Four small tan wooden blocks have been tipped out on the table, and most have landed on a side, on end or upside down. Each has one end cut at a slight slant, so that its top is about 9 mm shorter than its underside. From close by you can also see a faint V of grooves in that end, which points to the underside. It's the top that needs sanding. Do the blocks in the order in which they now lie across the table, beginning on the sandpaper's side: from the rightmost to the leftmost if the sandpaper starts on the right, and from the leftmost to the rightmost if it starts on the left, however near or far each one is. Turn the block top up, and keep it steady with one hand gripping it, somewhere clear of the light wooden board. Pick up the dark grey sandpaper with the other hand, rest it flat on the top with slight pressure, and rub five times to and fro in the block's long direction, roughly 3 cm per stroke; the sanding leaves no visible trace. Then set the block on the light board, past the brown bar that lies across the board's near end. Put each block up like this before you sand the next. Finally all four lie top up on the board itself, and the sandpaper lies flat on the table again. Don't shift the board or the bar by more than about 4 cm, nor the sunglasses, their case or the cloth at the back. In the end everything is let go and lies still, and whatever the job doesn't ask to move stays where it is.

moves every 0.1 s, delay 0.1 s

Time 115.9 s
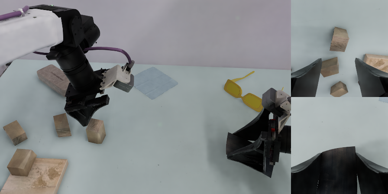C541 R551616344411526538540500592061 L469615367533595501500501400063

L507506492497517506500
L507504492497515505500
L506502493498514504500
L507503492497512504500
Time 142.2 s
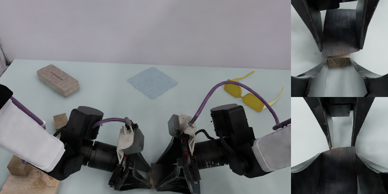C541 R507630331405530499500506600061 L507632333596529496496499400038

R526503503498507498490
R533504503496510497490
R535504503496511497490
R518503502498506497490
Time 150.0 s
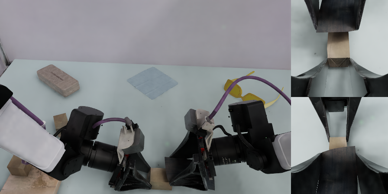C541 R515625332405530504505503600061 L507632333595529496496499400038

R497503497
R497503497
R498502498
hold
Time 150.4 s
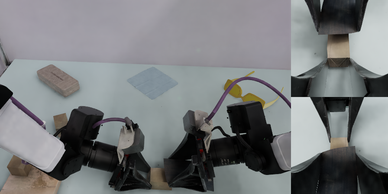C541 R514626331405531503505503600061 L507632333595529496496499400038

hold
hold
R487501500500496500490 L505487503504502496490
R474502500501492501490 L509475505508505492490
R472506501500492500490 L509475505508504493490
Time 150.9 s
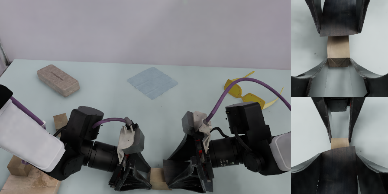C541 R513627330405531501503504600061 L507632333595529496496499400038

R475504506501494501490 L508476505508504493490
R487500509501497501490 L508476505508504493490
R492501508 L508476505508504493490
R500502507500500500490 L509476504508504493490
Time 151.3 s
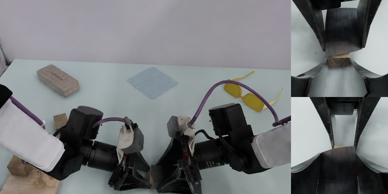C541 R508630330405531495497506600061 L507632333596529496496499400038

R508503506500503499490 L510476503508505493490
R516504506499505499490 L506489500503502497490
R524505505498507499490 L501502498499500501490
R530505504497509498490 L501502498
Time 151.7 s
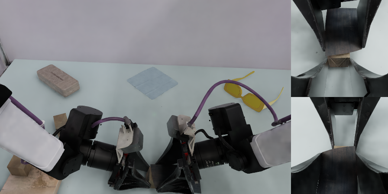C541 R508630330405530495497506600061 L507632333596529496497499400038

R535506505496511497490 L500502499
R521505504496508496490 L498502499
R504504503498503497490 L497503500
R489503501499498497490 L497503500
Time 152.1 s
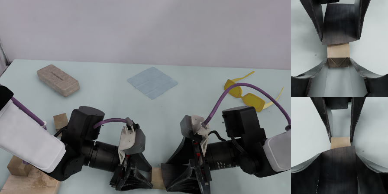C541 R513630331404529500502507600061 L508632333596529496496500400038

R482502501500496497490 L497503500
R475501502501494498490 L497503500
R472500501502493499490 L498502500
R489502501500497498490 L498502500
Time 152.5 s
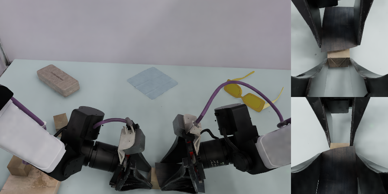C541 R509630331405530497499506600061 L507632333595529496496500400038

R505503501499502498490
R517504501498505497490
R525505501497507497490
R531506500496509497490
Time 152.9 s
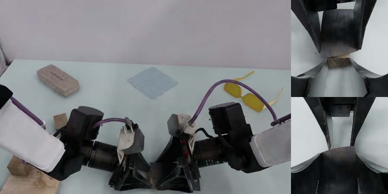C541 R508630331405529496497505600061 L507632333595529496496499400038

R536507500495510496490
R520505500496506497490
R503504500497501497490
R489503499499497497490
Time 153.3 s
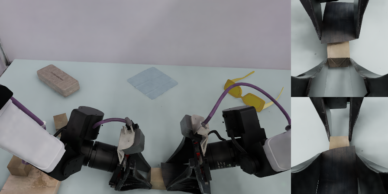C541 R513630331404529501503506600061 L507632333596529496496499400038

R481502499500495498490
R475501500501493498490
R472500500502492499490
R492498500501498499490
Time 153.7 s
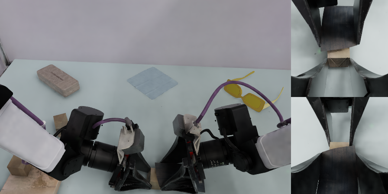C541 R509630331405530497499506600061 L507632333595529496496499400038

R511495501500503499490
R525484500503507500490 L500501500500499500525
R532473498506509501490 L500500500500499500525
R534466501508510502490 L500500500500499500524
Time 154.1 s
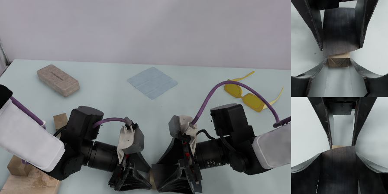C541 R509629330405530497499506600061 L507632333595530496496498400048

R529464509508508502490 L501498501
R527471512505507501490 L501497501503501499500
R534482515502508500490 L504496501503501502500
R541487516500510501490 L507495501503501506500
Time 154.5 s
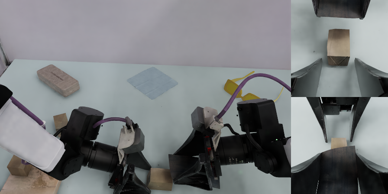C541 R518621332405529508508500600061 L506633333595531496497495400061

R539486515501509501490 L508494502503501507500
R539485514501510502490 L513490503504501512500
R539484512501511503490 L515489503504501516500
R536485510501510504490 L514488503504501516500
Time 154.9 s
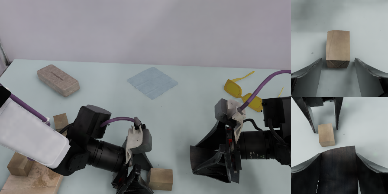C541 R532620338407530522524500597061 L509634332591541496498494400061

R535487509501509504490 L511488503504501515500
R529488507501507503490 L506491502504500512500
R525488506501505503490 L503491503504500510500
R522488504501504503490 L505489503505501508500
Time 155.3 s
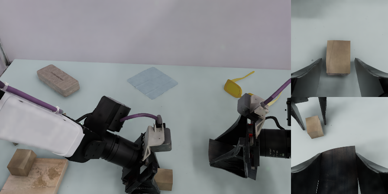C541 R542619342410530533535501594061 L512634332584553495498494400061

R518488503502502503490 L506486504505501505500
R513487502503501503490 L507484505506501503500
R510487502503500503490 L505485505506502501500
R509488502503499503490 L505484505506502499500
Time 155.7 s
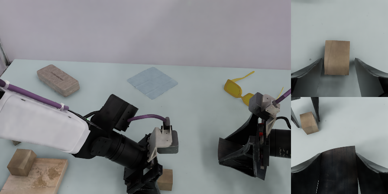C541 R546620343412530536539502592061 L512634331581559496499494400061

R510488503503499502490 L506484505506502498500
R511489504503500502490 L506483505506502498500
R511488505503500502490 L506484505505502497500
R510487506503500503490 L506487505504502497500
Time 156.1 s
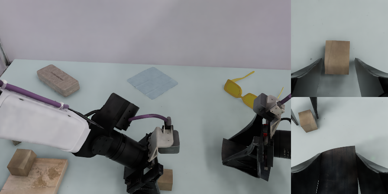C541 R549620343412530537540502592061 L513633332581559496499496400061

R507487505503499503490 L503493503502501498500
R504487505503498503490
R503487505503498502490
R502487505503498502490
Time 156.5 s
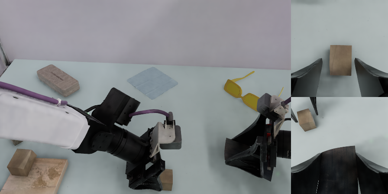C541 R550620343412529538541502591061 L514630333582558498498499400061

R503488504503498502490
R502490503503499502490
R502494501
R500497499
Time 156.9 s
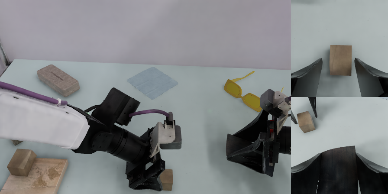C541 R551618344412527538540501592061 L514630333582558498498499400061

R499497500
R500498500
hold
L502501499500501500500
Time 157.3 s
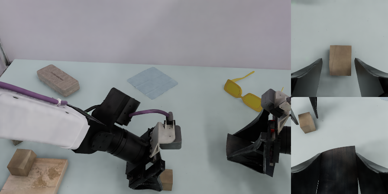C541 R551617344411527538539501592061 L514630333582558497497499400061

L503501498500503500500
L504501498
L504501498500503500500
L503502499
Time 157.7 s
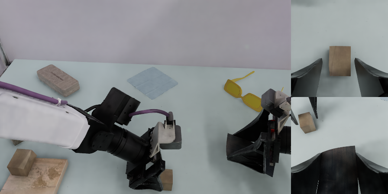C541 R551617344411527538539501592061 L514629333582557496496499400061

L502504498
L502504498
L501505498
L501505498
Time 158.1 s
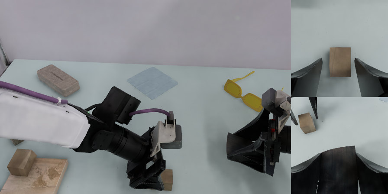C541 R551616344411526538539500592061 L515629333582556496495500400061

L500505499
L500505499
L500503499
L500501500500500500460
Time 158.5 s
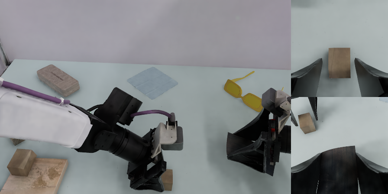C541 R551616344411526538539500592061 L515630332582557495494499400061

L500500500500500500460
L500500501500500500460
L500500501500500500463
L500499501500500500463
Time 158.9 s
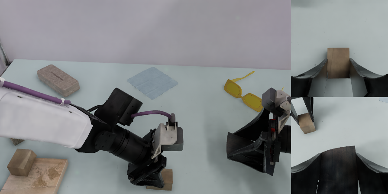C541 R551616344411526538539500592061 L515630332582557494494499400038

L500499500500500500463
L499493501500498501490
L499487502499497501490
L498478507500491500490
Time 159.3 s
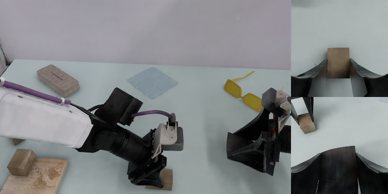C541 R551616344411526538539500592061 L515630332581558494494498400038

L497471513502486499490
L489471512503479499490
L482474510503474499490
L471483507502470499490
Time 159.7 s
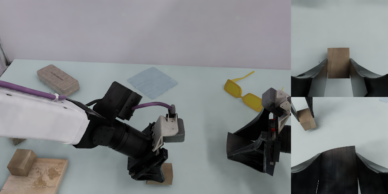C541 R551616344411526538539500592061 L514626334581558501503498400038

L464490506501468500490
L458492509501468500490
L452489513502467499490
L462488516503473498490
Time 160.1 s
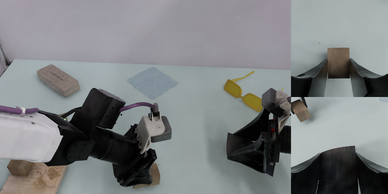C541 R551617344411526538539500592061 L505624332577561518526497403038

L458488518503473498490
L456490517503473499490
L458494512503476499490
L454492511503474499490
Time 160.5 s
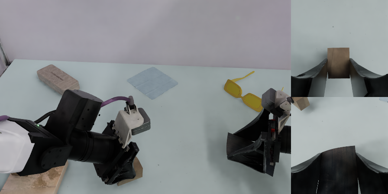C541 R551617344411527538540500592061 L492622335571561536548497412038

L452491511503473499490
L458493511502476499490
L454493511502474500490
L451496509501473500490
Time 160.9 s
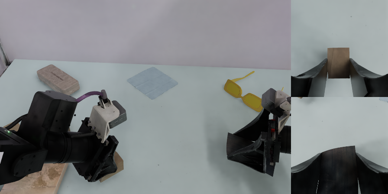C541 R551617344411527538540500592061 L483619337564559548561498421038

L455501504500476501490
L450500504500474501490
L449499505500473501490
L454500504500475501490
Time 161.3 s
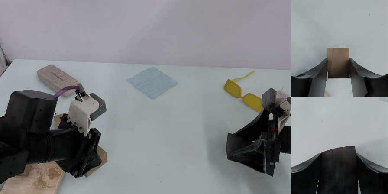C541 R551617344411527538540500592061 L471617340553559561576499435038

L450499505500473501490
L449499505500471500490
L456502503500475500490
L456501503500473500490
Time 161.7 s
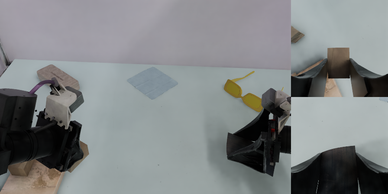C541 R551617344411527538540500592061 L461615342541558570587499450038

L459501502501472500490
L464502502501475500490
L465501503502473500490
L467501504503471499490
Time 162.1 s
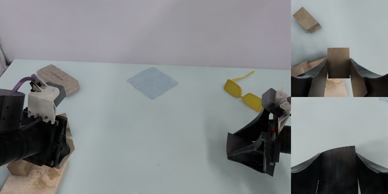C541 R551617344411527538540500592061 L453614343528558577594499466038

L471507501502475500490
L476511499501479500490
L481513497501485500490
L486511498502488500490
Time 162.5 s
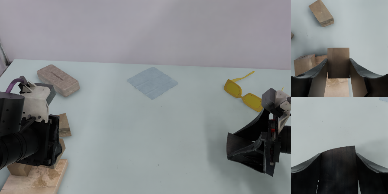C541 R551617344411527538540500592061 L447616344515559579598499482038

L489511500502490500490
L490510502503491500490
L492509503504493500490
L492508503504493500490
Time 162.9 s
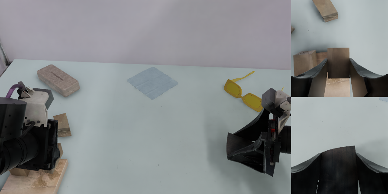C541 R551617344411527538540500592061 L446619343511561579599499486038

L493506503505494500490
L493503504505494500490
L493502503505494500490
L493501503504494500490
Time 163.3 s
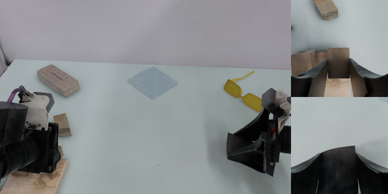C541 R551617344411527538540500592061 L446621343511561579599499487038

L492501503504494500490
L492501502504494501490
L492501502504494500490
L493500502503494500490
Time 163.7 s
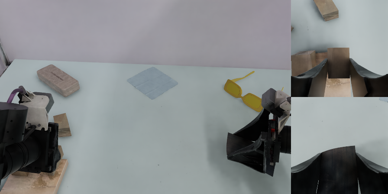C541 R551617344411527538540500592061 L445622343510560580599500488038

L496498503503496500490
L498496503502497500490
L499498502
hold
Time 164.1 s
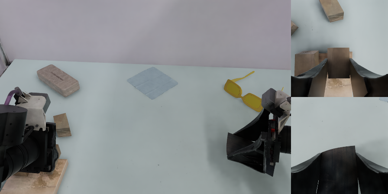C541 R551617344411527538540500592061 L444621344506558581600500492038

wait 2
L501504499
L502507499498501501490
L502509499
L502511499497501501490
